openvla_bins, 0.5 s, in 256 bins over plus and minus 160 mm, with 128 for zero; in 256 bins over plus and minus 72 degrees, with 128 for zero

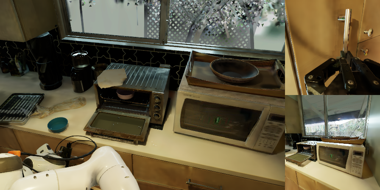R -451 370 1243, 18 16 97, -17 98 -12, 12. Camera 862, 0 -83 -56

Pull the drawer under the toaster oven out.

110 165 72 128 128 128 1
